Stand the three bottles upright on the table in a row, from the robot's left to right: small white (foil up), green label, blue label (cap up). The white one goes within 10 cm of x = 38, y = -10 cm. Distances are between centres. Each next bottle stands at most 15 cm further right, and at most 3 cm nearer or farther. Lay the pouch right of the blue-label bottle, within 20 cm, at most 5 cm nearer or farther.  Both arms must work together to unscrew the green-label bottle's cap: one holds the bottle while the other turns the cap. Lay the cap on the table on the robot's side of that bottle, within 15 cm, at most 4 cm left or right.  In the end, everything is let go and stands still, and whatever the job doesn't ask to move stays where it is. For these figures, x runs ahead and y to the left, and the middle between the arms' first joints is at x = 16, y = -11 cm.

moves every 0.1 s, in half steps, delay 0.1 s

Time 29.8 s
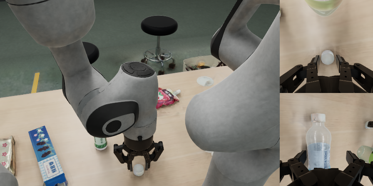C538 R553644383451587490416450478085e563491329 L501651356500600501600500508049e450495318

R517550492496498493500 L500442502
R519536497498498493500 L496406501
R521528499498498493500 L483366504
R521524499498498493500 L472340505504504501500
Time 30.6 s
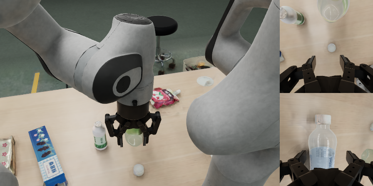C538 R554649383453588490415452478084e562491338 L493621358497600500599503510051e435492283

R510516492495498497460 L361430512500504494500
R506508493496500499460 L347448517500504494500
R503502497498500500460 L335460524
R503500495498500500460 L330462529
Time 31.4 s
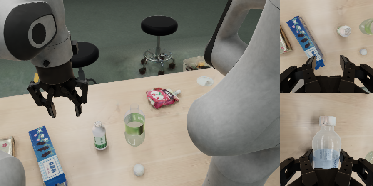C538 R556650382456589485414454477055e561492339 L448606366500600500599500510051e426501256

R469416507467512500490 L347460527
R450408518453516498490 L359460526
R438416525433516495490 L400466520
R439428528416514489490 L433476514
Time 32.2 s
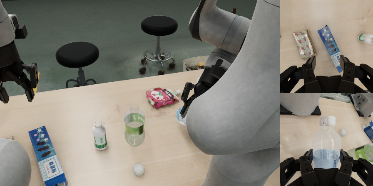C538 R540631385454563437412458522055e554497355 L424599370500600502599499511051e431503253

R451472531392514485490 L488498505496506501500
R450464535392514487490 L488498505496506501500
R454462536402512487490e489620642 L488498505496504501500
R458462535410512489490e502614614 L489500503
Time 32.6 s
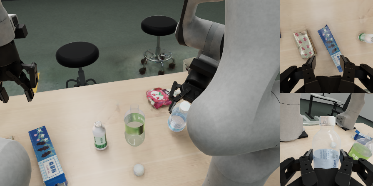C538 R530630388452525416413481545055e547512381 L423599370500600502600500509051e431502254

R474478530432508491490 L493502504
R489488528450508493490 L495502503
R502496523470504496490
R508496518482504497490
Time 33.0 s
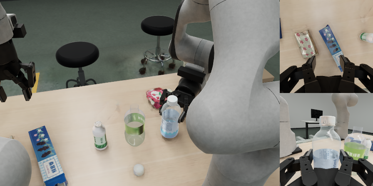C538 R525635390449503414414497550055e545527394 L422599371500600500600500509051e431501256

R508488517490502498490
R508494517495502495490
R507496514498502493490
R507500514500502494490
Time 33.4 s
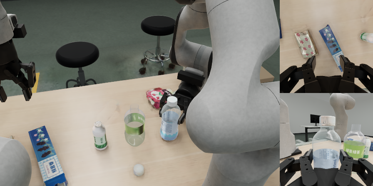C538 R526635391449499414414498551055e545531397 L422599371500600500600500509051e431501256

R507500514
R507500514
R507498514
R507498512
R507498512
R507498512
R507498512
R507498512
R507498512
R507498512
R507498512
R507498512
R507498512 L503502497
R507498512 L501504496
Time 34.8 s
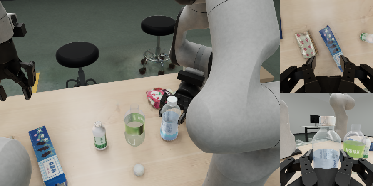C538 R526635391449499414414498551055e545531397 L422599371500600501600500509051e431501256

R507498512 L501504496
R507498512 L501504496
R507498512 L500502498
R507498512 L500502498
R507498512
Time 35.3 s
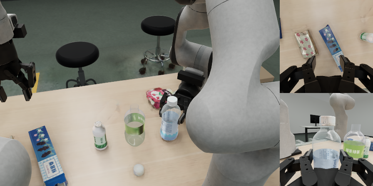C538 R526635391449499414414498551055e545531397 L422599370500600500600500509051e431501256

R507498512
R507498512
R507498512
R507498512500502494530
R505498512500502494530
R505498512500502494530
R507496512499500496524
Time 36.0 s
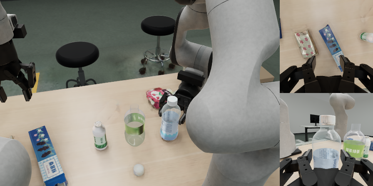C538 R526637391449500414414499551075e545532397 L422599370500600500600500509051e431501255

R505488512499500498510
R508484510
R507482506
R506484500
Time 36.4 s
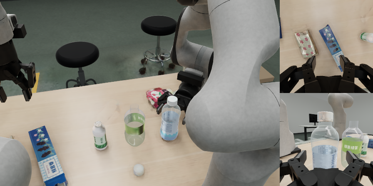C538 R526637393447500415415500553085e547532398 L422599370500600500600500509051e431501255

R503484495
R502486492
R502488492
R501490494
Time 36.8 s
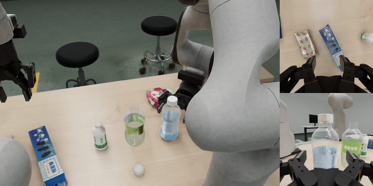C538 R526636393448499414414500552085e547532398 L422599370500600500600500509051e431501255

R503492497
R501496496
R510496511
R520496526
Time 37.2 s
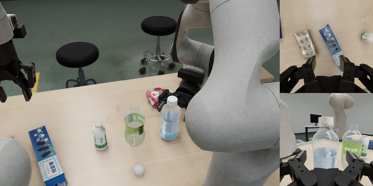C538 R527635393449500414414500551085e548531397 L422599370500600500600500509051e431501255

R536494555503504497500
R549494583506506493500
R552500602518510486460
R553506608528512480460
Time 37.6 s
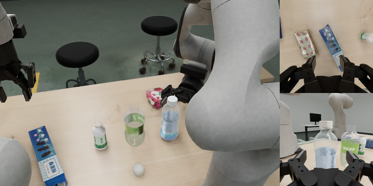C538 R531633401447504415415500553084e549530397 L422599370500600500600500509051e431501255

R545514606541518469460
R533520603553522462474
R521520602563528456490
R512514600568532453500
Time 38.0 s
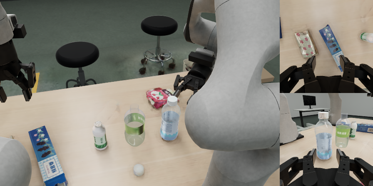C538 R540636417444533424420502559042e551524393 L422599370500600500600500509051e431501255

R508512591570534452500
R505510584572534452500
R504510580572534454500
R507512578569534456500
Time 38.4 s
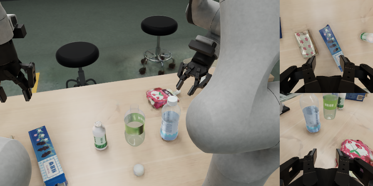C538 R543638433450571452429498570042e549511381 L422599370500600500600500509051e431501255

R510512575567534457500
R514514574567532457500
R513512555552526466500
R509508537539522475500
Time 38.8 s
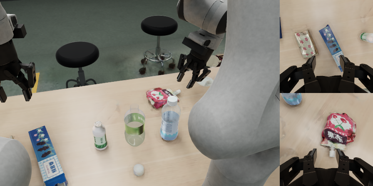C538 R545640446465593487438487577042e546503370 L422599370500600500600500509051e431501255

R506506518522514487500
R508506508512510495500
R507504504506508500500
R507504504504506501500
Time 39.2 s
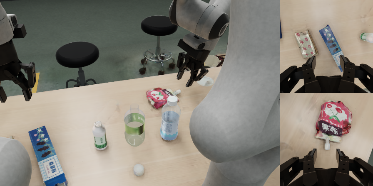C538 R545640448470595496440484578042e545501366 L422599370500600500600500509051e431501255

R505502503504506501500
R503502503
R502504500
hold
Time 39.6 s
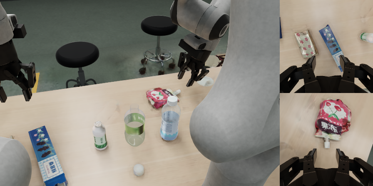C538 R546640448469595498442483580042e545501366 L422599370500600500600500509051e431501255

hold
hold
hold
hold
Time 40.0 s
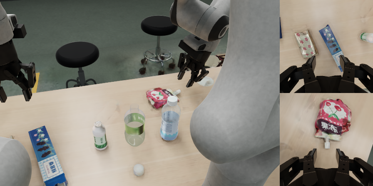C538 R546641448469595498442483580042e545501366 L422599370500600500600500509051e431501255

hold
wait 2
R498508501
R495514503500498500500
R487534503500494500500
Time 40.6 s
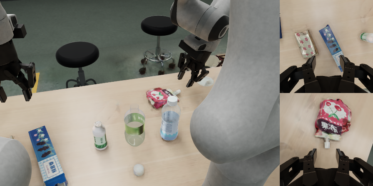C538 R546641448469595499442482579042e545501366 L422599370500600500600500509051e431501255

R481554503498492500500
R480566505499492498500
R482574506497494495500
R490570508497496495500
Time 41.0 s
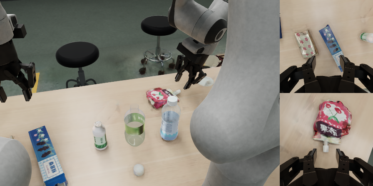C538 R543645447468595499440481577042e544502368 L422599370500600500600500509051e431501255

R493560511
R497544514
R499530518
R501522521
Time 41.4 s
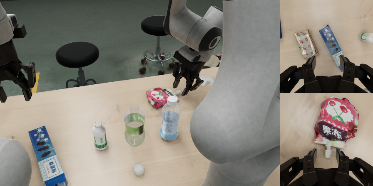C538 R542650446469595498439482577042e542504371 L422599370500600500600500509051e431501255

R501518521
R501518519
R502518517
R500518515498500500460
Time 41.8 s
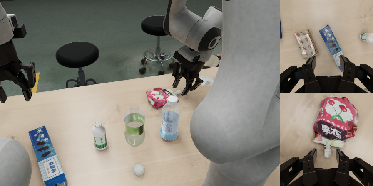C538 R542650447469595498439482577042e541505372 L422599370500600500600500509051e431501255

R501516511498500500460e487516519
R500512506498500501460
R500504502498500501474
R499498498498500500485
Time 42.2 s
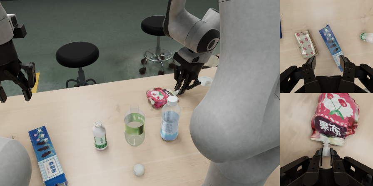C538 R542653449469595497439482577015e540507375 L422599370500600500600500509051e431501255

R499498498498500500485
R499498496498500500485
R499498496
R499498496
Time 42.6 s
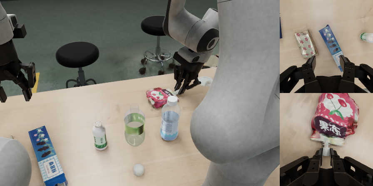C538 R542653449469595497438483577015e540507375 L422599370500600500600500509051e431501255

hold
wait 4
R500498500
R500480500
R500462500
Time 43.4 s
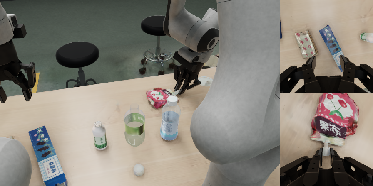C538 R542653449469595496439483577015e540507375 L422599370500600500600500509051e431501255

R517442490502484500490
R536424482502466499490
R567424457504434501490
R592432439503406505490
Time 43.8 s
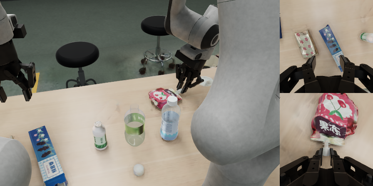C538 R546649447472596491429486569015e541506373 L422599370500600500600500509051e431501255

R596446409502386507490
R593460387502378507490
R563474374503382505490
R533482364502386507490
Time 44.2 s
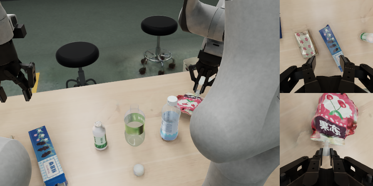C538 R562645435481595475403486519015e546502369 L422599370500600500600500509051e431501255

R507496384504412507490
R494508410506434508490
R491518446509458506490
R491526471507474504490
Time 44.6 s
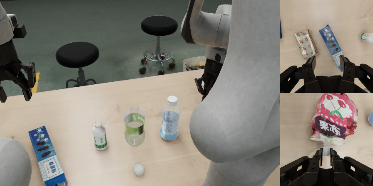C538 R564648420489594468403483484015e548500365 L422599370500600500600500509051e431501255

R493524488508484502490
R495524497506490501490
R498522500506492501490
R498520500506494501490
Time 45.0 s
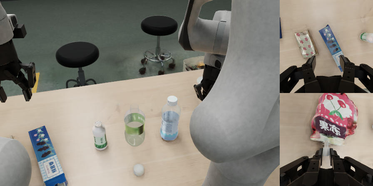C538 R563651419490594469404483479015e547500366 L422599370500600500600500509051e431501255

R500516500506494501490
R498510501505496503490
R498506501505496503490
R498502501505496503490
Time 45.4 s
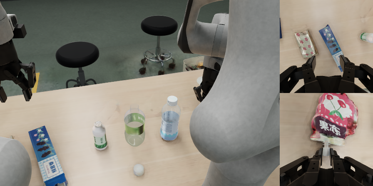C538 R564652418490595469404483479015e547501367 L422599370500600500600500509051e431501255

R498502501505496503490
R498502501505496503490
R498502501503496503490
hold
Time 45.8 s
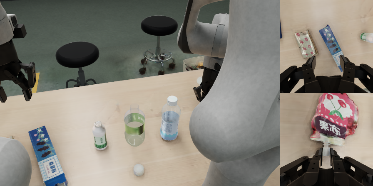C538 R563653419490595470404483477015e547501367 L422599370500600500600500509051e431501255

hold
hold
R499498498502500500527
R499498498502500499527
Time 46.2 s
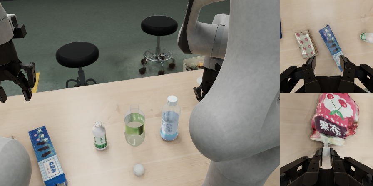C538 R563653419490595470404482476015e547501367 L422599370500600500600500509051e431501255

R499482498502500500527
R497464497500500500518
R497426497500500500505
R497390497
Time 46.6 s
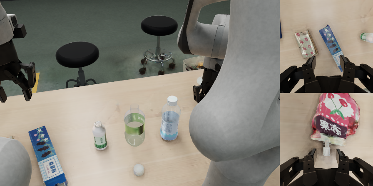C538 R564652419490595471405483475042e549500364 L422599370500600500600500509051e431501255

R498350493
R496324491
R495308488
R495304488
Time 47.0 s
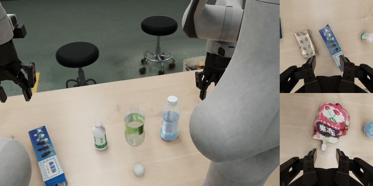C538 R563632420490595471405482475042e555494350 L422599370500600500600500509051e431501255

R499310489
R505320489
R509358490497502495500
R511394490496502493500
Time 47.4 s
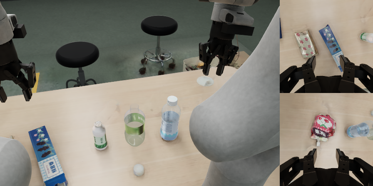C538 R562606420487595473405480475042e562491332 L422599370500600500600500509051e431501255

R513438491494502492500
R513470489492502490500
R515488489492502490500
R515492489492502490500
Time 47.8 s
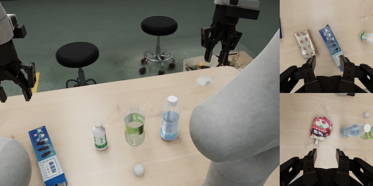C538 R561600420486595473406479474042e564491326 L422599370500600500600500509051e431501255

R517492490492502490500
R517492490492504490500
R512492495494502492500
R508492500
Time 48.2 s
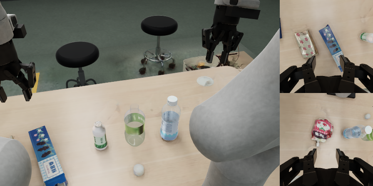C538 R563599418489595471405482476042e564491326 L422599370500600500600500509051e431501255

R503494503
hold
hold
hold
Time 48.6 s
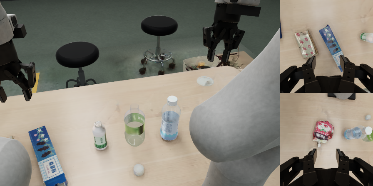C538 R563598419490595471404483476042e564491327 L422599370500600500600500509051e431501255

R502504500
R502504500
R502504500
hold
hold
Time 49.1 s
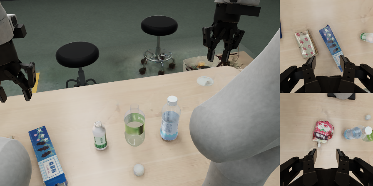C538 R563598419490595471404483476042e564491327 L422599370500600500600500509051e431501255

hold
hold
hold
hold
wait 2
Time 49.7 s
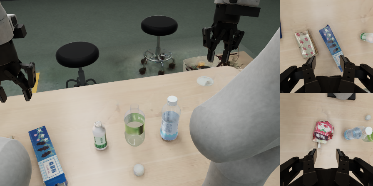C538 R563599419490595470404483476042e564491327 L422599370500600500600500509051e431501256

hold
hold
hold
hold
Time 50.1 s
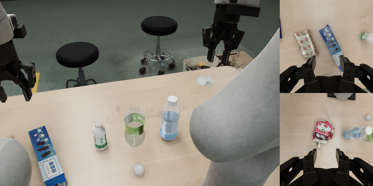C538 R563599419490595470404483476042e564491327 L422599370500600500600500509051e431501256

hold
hold
hold
hold
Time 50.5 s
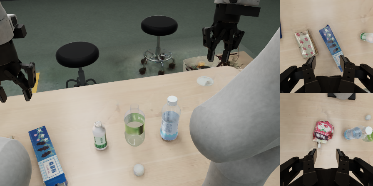C538 R563598419490595470404483476042e564491327 L422599370500600500600500509051e431501256

hold
hold
hold
hold
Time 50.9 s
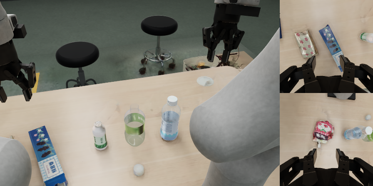C538 R563598419490595470404483476042e564491327 L422599370500600500600500509051e431501256

done
